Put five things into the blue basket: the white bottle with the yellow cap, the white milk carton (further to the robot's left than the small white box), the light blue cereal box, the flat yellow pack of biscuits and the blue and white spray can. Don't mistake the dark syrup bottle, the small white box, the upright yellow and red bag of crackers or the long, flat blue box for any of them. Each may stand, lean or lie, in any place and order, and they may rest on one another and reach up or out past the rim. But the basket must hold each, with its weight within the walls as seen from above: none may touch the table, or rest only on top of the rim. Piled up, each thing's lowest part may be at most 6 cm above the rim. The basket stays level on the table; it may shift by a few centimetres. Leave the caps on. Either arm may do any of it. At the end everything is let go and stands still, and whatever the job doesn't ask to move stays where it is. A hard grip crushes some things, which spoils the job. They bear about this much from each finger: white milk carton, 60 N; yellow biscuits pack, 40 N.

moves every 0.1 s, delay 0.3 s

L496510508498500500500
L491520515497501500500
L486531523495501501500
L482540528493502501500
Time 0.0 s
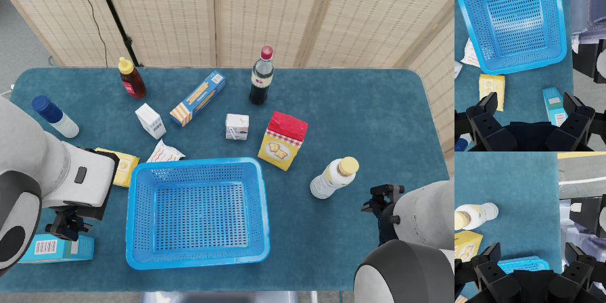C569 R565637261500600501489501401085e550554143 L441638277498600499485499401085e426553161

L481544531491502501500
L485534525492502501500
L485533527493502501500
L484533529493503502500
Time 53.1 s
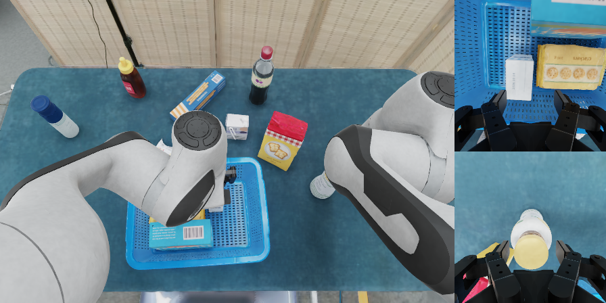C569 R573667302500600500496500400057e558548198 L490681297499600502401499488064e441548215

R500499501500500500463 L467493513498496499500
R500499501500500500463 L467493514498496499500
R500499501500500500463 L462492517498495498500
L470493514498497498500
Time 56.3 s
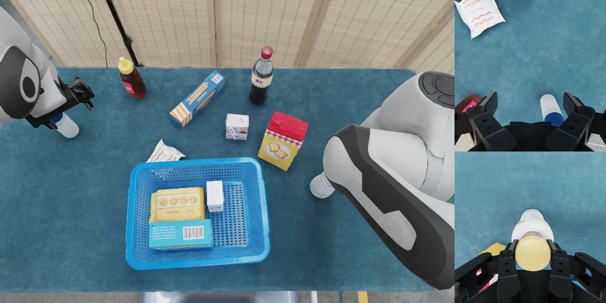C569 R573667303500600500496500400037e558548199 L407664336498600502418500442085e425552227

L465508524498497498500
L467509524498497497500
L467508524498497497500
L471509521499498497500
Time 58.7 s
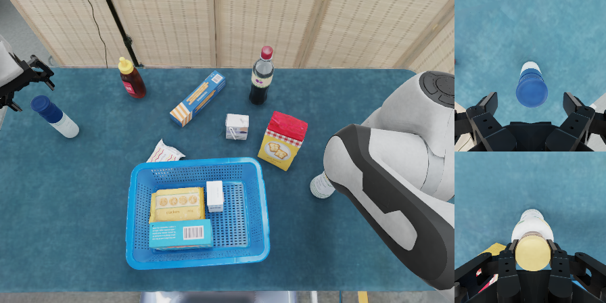C569 R573667303500600500496500400037e558548199 L381667350499600500427499431085e417562243

L501497499
L501498498
L501499498
L501499497
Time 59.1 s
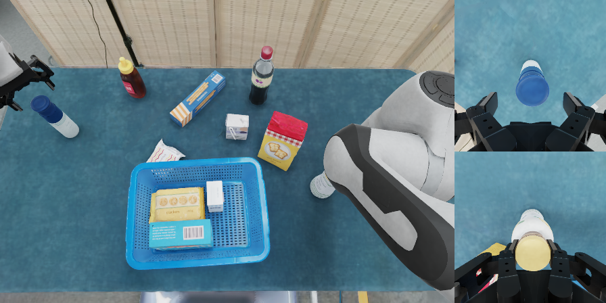C569 R573667303500600500496500400037e558548199 L380668351500600500427500432085e416563244

L501499497
L501499497
L501499497
L501499497
L501499497
L501499497
L501499497
L501499497
L501499498
L501500498
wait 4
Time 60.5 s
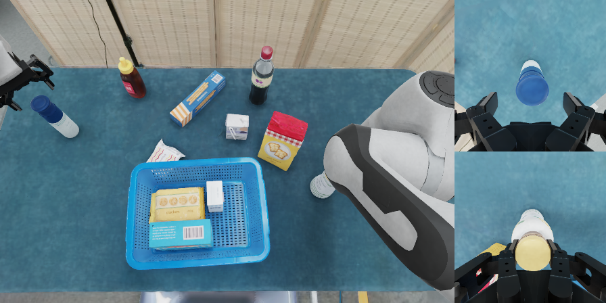C569 R573667303500600500496500400037e558548199 L380668351500600500427500432085e416563244

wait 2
R499487500
R499473499
R494453498500499500490
R490437497
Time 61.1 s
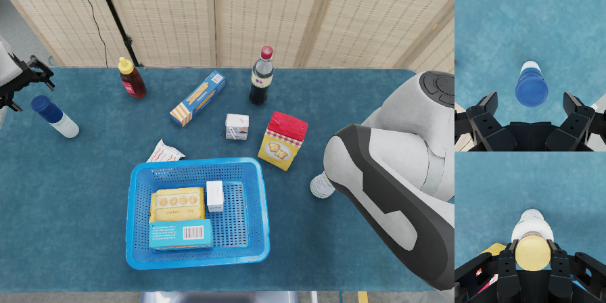C569 R573667303500600500496500400037e558548199 L380668350500600500427500432085e416563244

R479429493501498499490
R470428489
R458436483
R450445479500499500490
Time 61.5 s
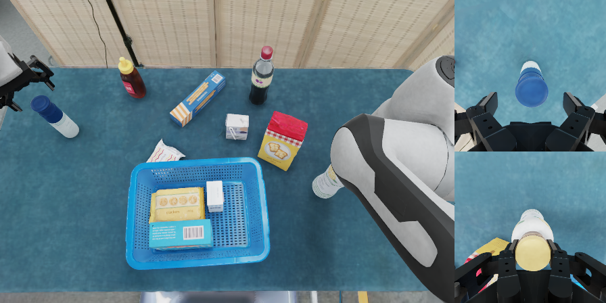C569 R572656301499600499497499400037e557546192 L380668350500600500427500432085e416563244

R450460479
R452470481
R457478483501500500490
R469487488
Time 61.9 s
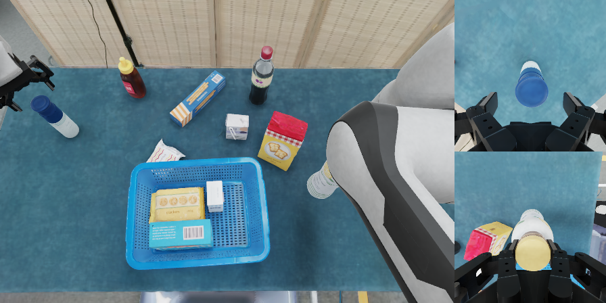C569 R560636296500600499499499400037e554545179 L380668350500600500427500432085e416563244

R469490487
R466492484
R461491482500501501490
R467492485
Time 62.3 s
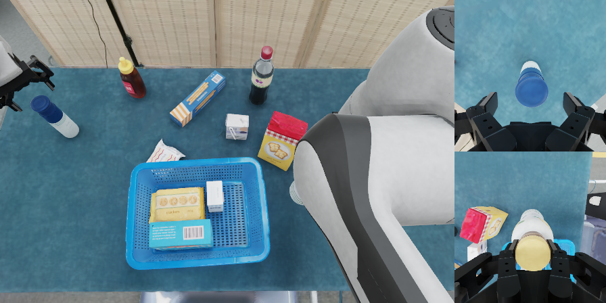C569 R548629290501600500501500400037e552546172 L380668350500600500427500432085e416563244

R465494484
R464496483501500500490
R460498481
R456503480
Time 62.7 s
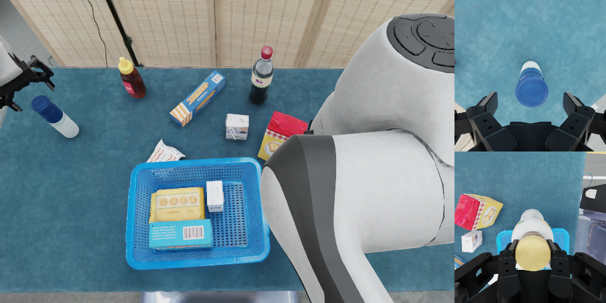C569 R538627285500600499502499400037e552546168 L380668350500600500427500432085e416563244

R455508479
R464509483
R467516486501500501490
R469522489
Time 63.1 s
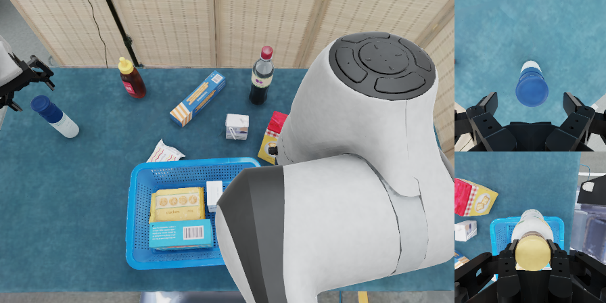C569 R526627280501600499503499400037e551547164 L380668351500600500427500432085e416563244

R474521493503501502490
R475529496503501502490
R477535497503501502490
R479536499503501502490
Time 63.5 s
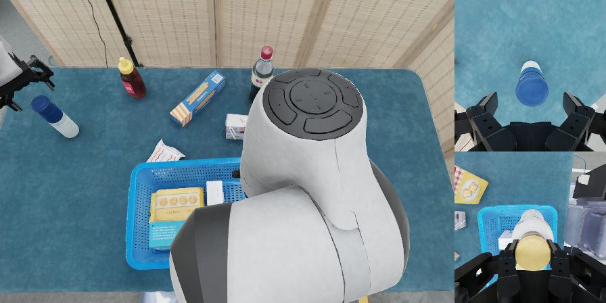C569 R516632274502600497504497400037e550547162 L380668351500600500427500432085e416563244

R482541500
R484544503502500502490
R485544505
R487540506
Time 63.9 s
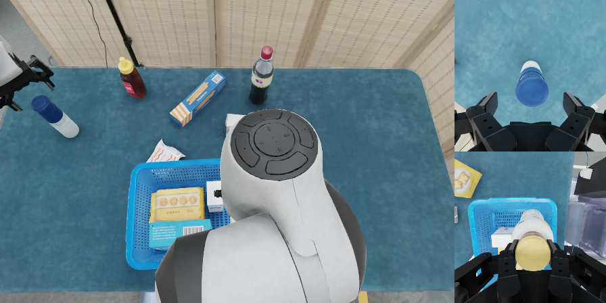C569 R511641270502600498504498400037e550547162 L380668351500600500427500432085e416563244

R488535507
R489528507
R489520507
R490517507
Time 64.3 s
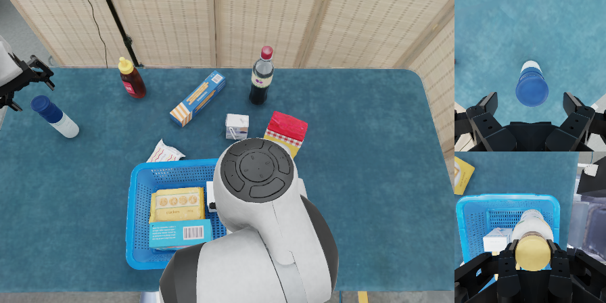C569 R510653269502600498505498400037e549546166 L380668351500600500427500432085e416563244

R490514508
R490514507
R490514507
R491514507
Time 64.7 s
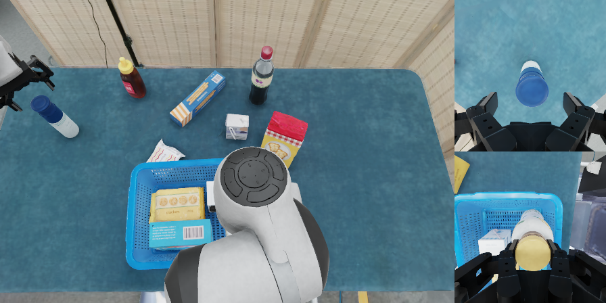C569 R509659269502600498505498400037e548546169 L380668351500600500427500432085e416563244

R491514507
R491512507
R491509507
R491507507
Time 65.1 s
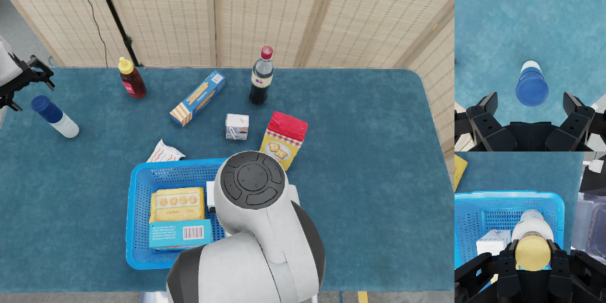C569 R509662269501600498505498400037e548546171 L380668351500600500427500432085e416563244

R492505507
R492504507
R492504507
R492504507
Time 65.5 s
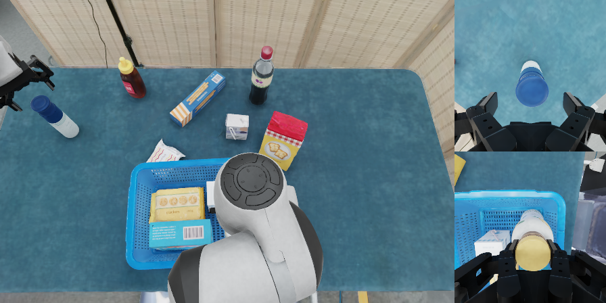C569 R509664269501600498505498400037e548546172 L380668351500600500427500432085e416563244

R493504506
R495503504
R498501502
R500500502
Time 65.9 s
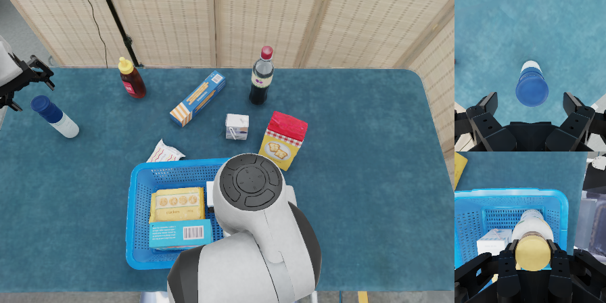C569 R508664270500600499504499400037e548546173 L380668351500600500427500432085e416563244

R501498502
R501498502
R501498502
R501498502
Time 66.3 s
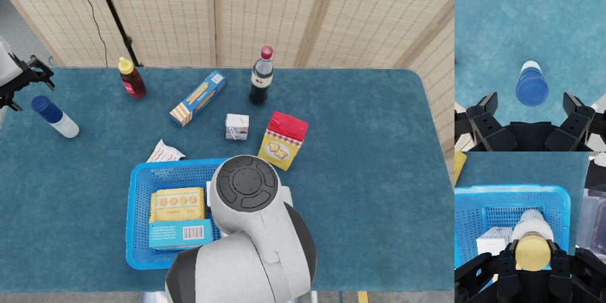C569 R507665271500600500504500400037e548546174 L380668351500600500427500432085e416563244

R501498501
hold
hold
hold
hold
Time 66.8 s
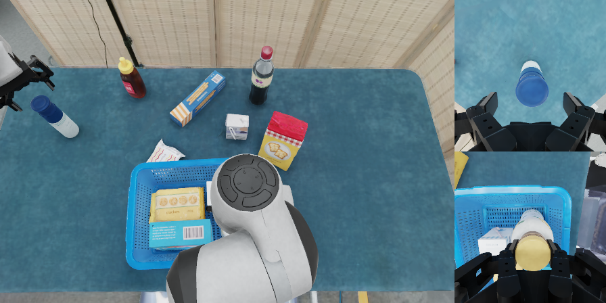C569 R507665271500600500504500400037e548546175 L380668351500600500427500432085e416563244

R500500499500499500522 L500512499
R500501499500499500522 L499523497
R500500499500499500522 L499535497
R501501499499500500515 L499542497
R503491496499500499506 L499539498
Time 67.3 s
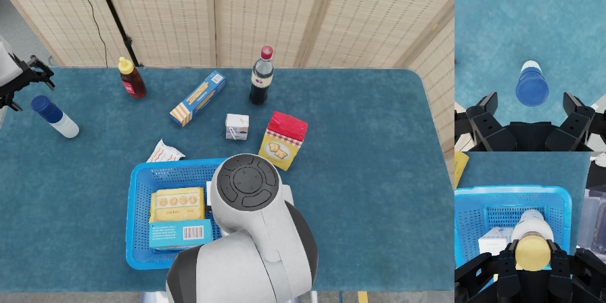C569 R507665271500600500504500400040e548546175 L380669351500600500427500432085e416563244

R503480495 L500532498
R508470494 L500523499
R512464492 L500517499
R524466488499499500527 L500510499
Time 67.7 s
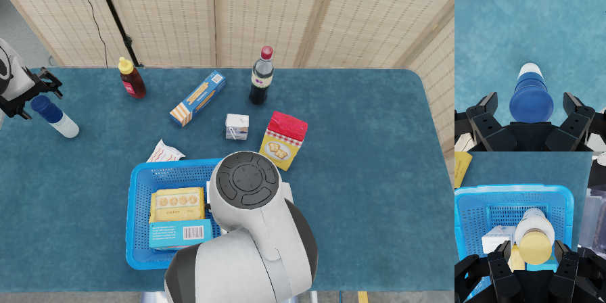C569 R506663272499600501504501400059e548546174 L380680350499600500427499432085e415566247

R533470484499499500527 L500505499
R532479483499498500523 L500502499
R536485481499498500514 L500501499500500499460
R541490478499498500505 L500501499500500499460
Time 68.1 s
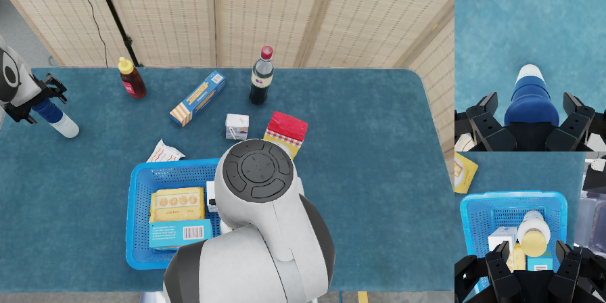C569 R510653272500600501503501400067e550546167 L380685350499600500427499432085e415568250

R546492476 L500501499500500499460
R539495479 L501501499500500499460
R541496479 L501501499500500499460
R543496478 L501501499500500499460
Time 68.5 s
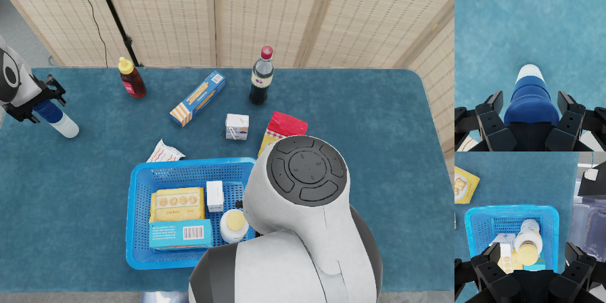C569 R519646269499600501504501400085e552548159 L380685350499600500427499432066e415568250

R548496477 L501501499500500499460
R541498480 L501501499500500499460
R541498479 L501501499500501499460
R542499478 L501501499
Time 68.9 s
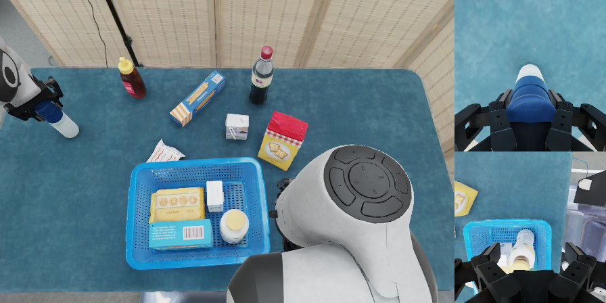C569 R530643265499600500504501400085e554550151 L380685350499600500427500432047e414568250

R547498476 L501501499
R539500479 L501501499
R539500479 L502501499
R541500478 L502501499
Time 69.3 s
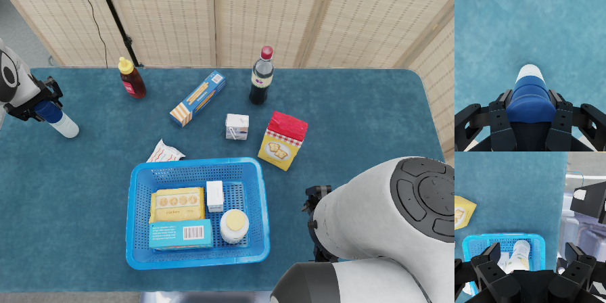C569 R542641261500600501504501400085e555553144 L380685350500600500427500431047e414568249

R542500478 L501501499
R534501480 L501501499
R529502481 L501501499
R525503483 L501501499
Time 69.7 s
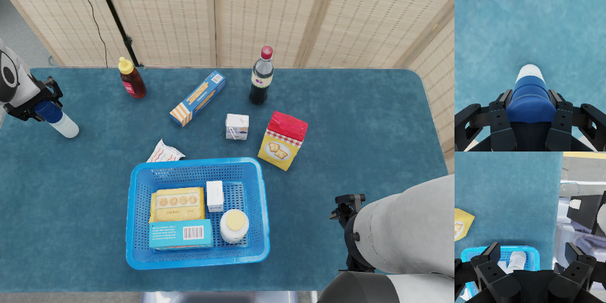C569 R554639257500600501504501400085e555556138 L380685350500600500427500432047e414568249

R523503484 L501501499
R520504485 L501501499
R517504486 L501501499
R512505488 L501501499
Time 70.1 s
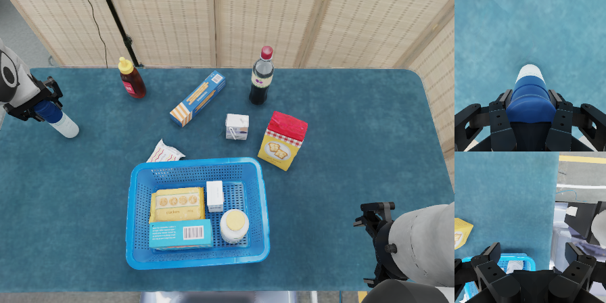C569 R563637254500600501503501400085e554558135 L380685350500600500427500432047e414568249

R510505489 L501501499
R509505489 L501501499
R510505488 L501501499
R511505488 L501501499
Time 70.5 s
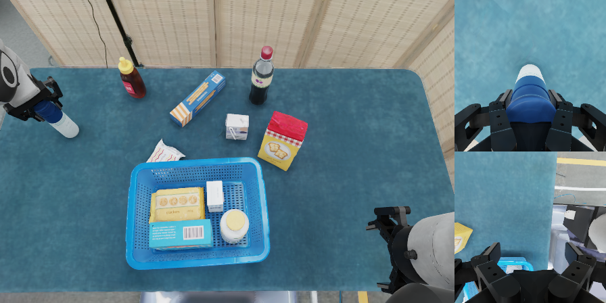C569 R567637253500600501503501400085e554559133 L380685350500600500427500432047e414568249

R511505488 L501501499
R508505489 L501501499
R505505490 L501501499
R503506491 L501501499
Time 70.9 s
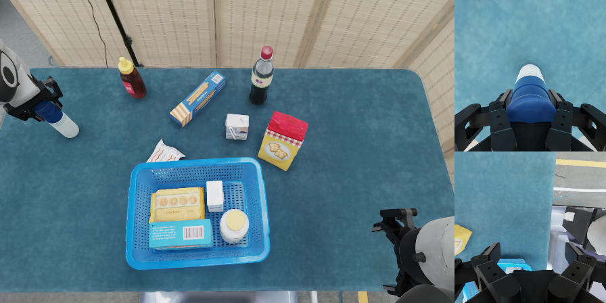C569 R570636252500600501504501400085e554560133 L380685350500600500427500432047e414568249

R502506491 L501501499
R502505493 L501501499
R501503495 L501501499
R499501498 L501501499
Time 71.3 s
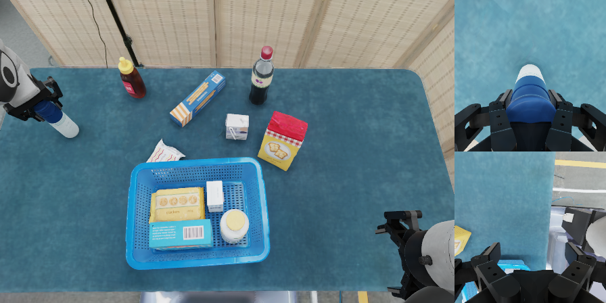C569 R571637251499600501504501400085e553560132 L380685350500600500427500432047e414568249

L501501499
R498500500 L501501499
L501501499
L501501499
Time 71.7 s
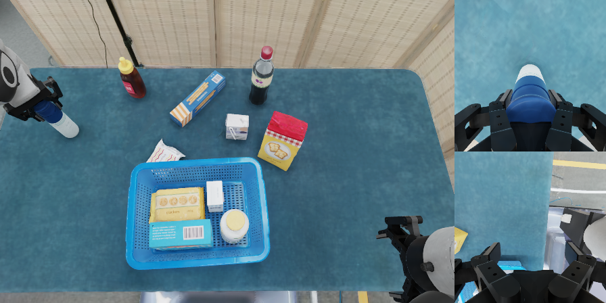C569 R572638249499600500505500400085e552561131 L380685350500600500427500432047e414568249

L501501499
L501501499
L503488499
L504475498
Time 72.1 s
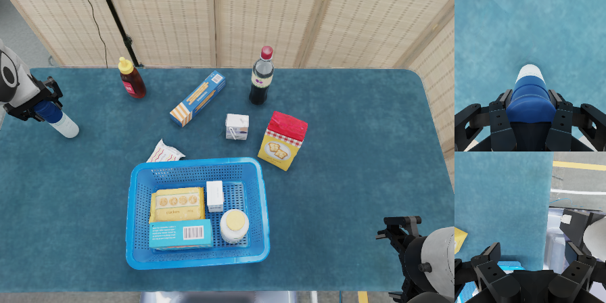C569 R572638249500600500505500400085e552561131 L380685350500600500427500432047e414568249

L513460494499502500490
L521446489499503501490
L534439482500504501490
L545439475500504502490
L548449470499503502490
L546459468499502502490
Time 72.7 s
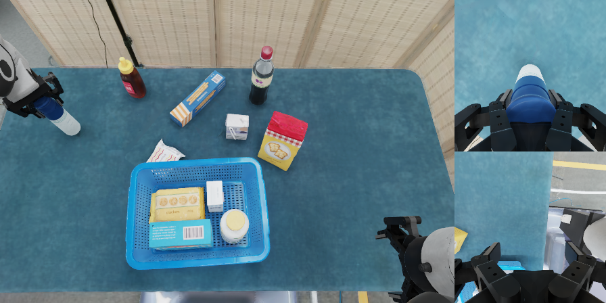C569 R571638249500600500505500400085e552561131 L384678350502600500425501433047e416565246

L542467469499501503490
L527476474499500503490
L526479475499500503490
L528479475499500503490
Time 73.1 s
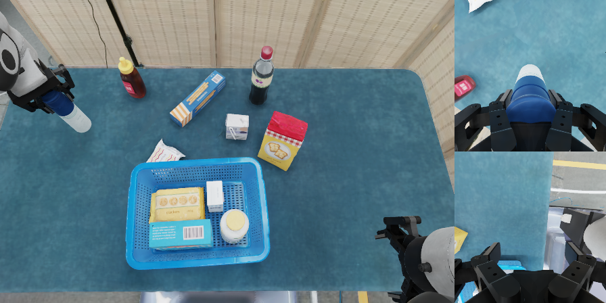C569 R571638249500600500505500400085e552561131 L399666345503600501422503438047e421557237

L533478474499500504490
L527479478499499504490
L528479477499499504490
L529479476500500504490
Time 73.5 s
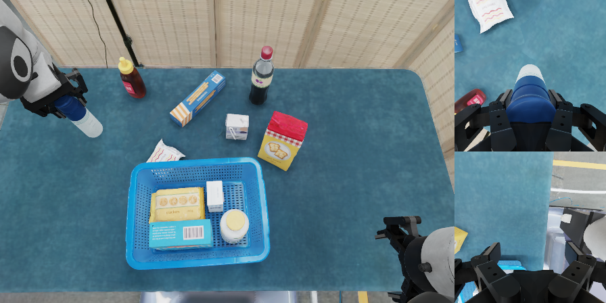C569 R571638249500600500505500400085e552561131 L409662340503600500420503440047e425553230

L533479475500500504490
L525481478500500504490
L527481478500500504490
L528482477500500504490
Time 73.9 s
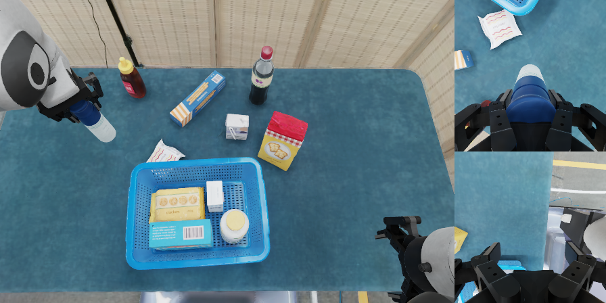C569 R571638249500600500505500400085e552561131 L420659335503600500419503442047e428551225

L533482475500500504490
L526483479500499504490
L527483478500499503490
L529483478500499503490
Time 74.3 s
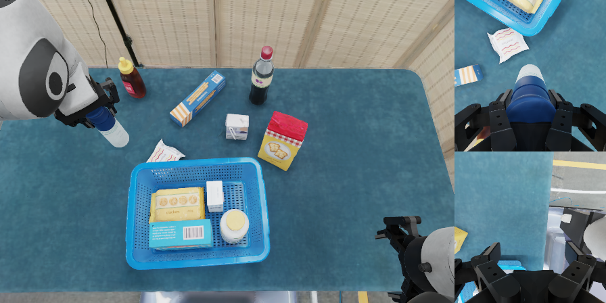C569 R571638249500600500505500400085e552561131 L431657330503600500417502444047e430549219

L533483476500500503490
L527485480500499503490
L529485479501499503490
L531485479
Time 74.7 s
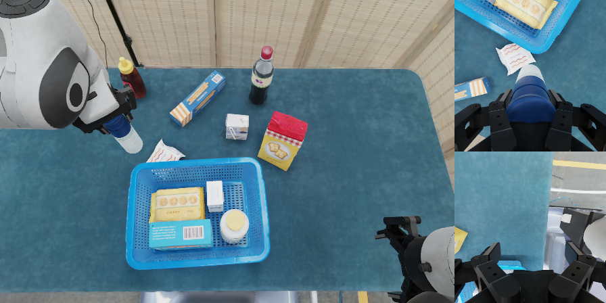C569 R571638249500600500505500400085e552561131 L441655325502600499416502446047e432548214

L535485477501499502490
L527485481
L529485480501499502490
L531485479500499501490
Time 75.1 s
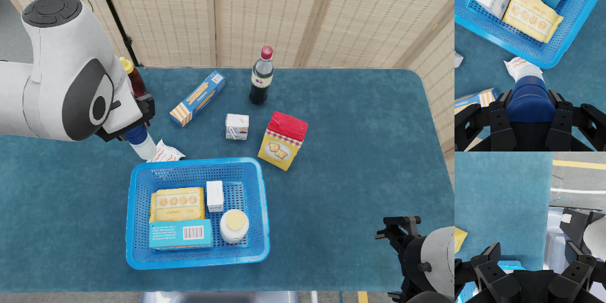C569 R571638249500600500505500400085e552561131 L452653320501600499415501448047e434547210

L536486477500499501490
L528487481
L530487481501499502490
L531487480501499502490
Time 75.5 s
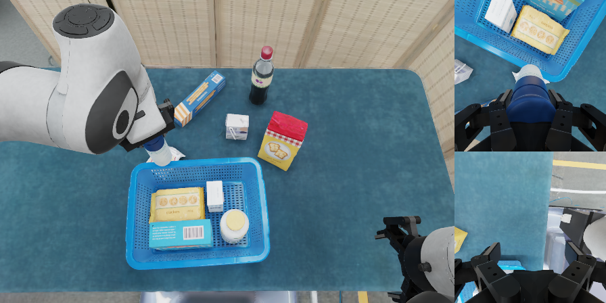C569 R571638249500600500505500400085e552561131 L462652315501600499414501450047e435546207

L536487478501499501490
L528487481
L529488481501499501490
L530489481
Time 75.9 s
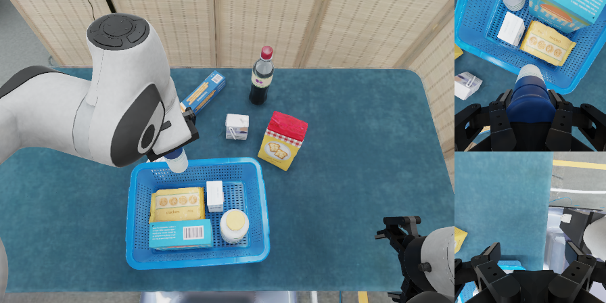C569 R571638249500600500505500400085e552561131 L473651310501600499412501452047e437546204

L535489479500499501490
L528490482
L530491482501499502490
L532491483501499502490
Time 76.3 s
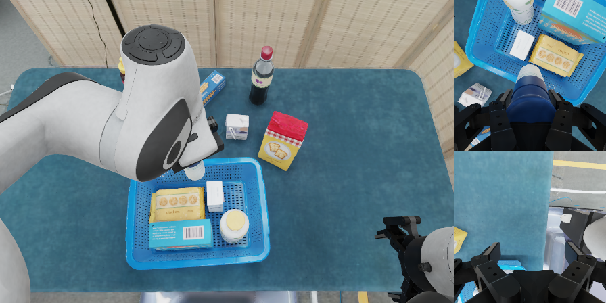C569 R571638249500600500505500400085e552561131 L484651305501600500411501454047e438546202

L537492482501500501490
L529492486
L531496487
L533501489501499501490
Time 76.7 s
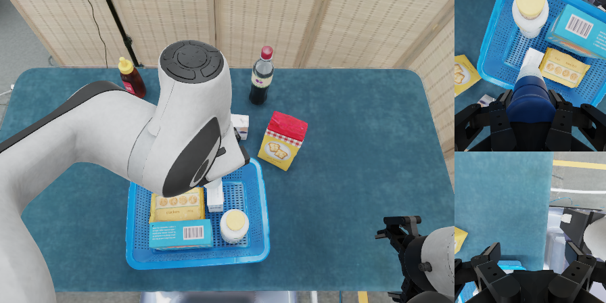C569 R571638249500600500505500400085e552561131 L494651299501600499410500456047e439546202

L533503490
L530512494
L525518498501499500490
L515529504
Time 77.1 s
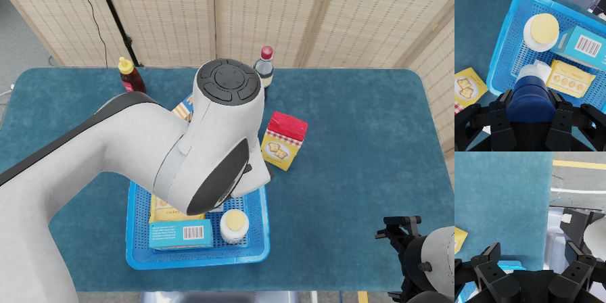C569 R571638249500600500505500400085e552561131 L503652293500600499409500458047e441546201

L507538507
L502530508502498502490
L500532507503498502490
L501530507503498502490
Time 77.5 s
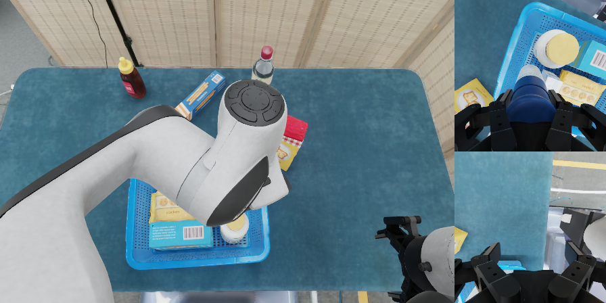C569 R571638249500600500505500400085e552561131 L511659290501600498409500459047e442547205

L501525506503498502490
L502524505503498501490
L502521506503498501490
L502518506503498501490
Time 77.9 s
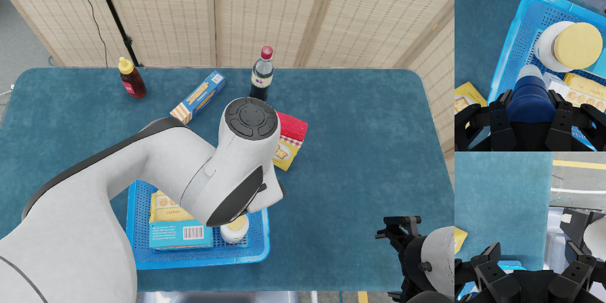C569 R571638249500600500505500400085e552561131 L510670290501600497409500459047e444548212

L502512506503498502490
L501509506503498502490
L502507507503498502490
L501507507503499501490
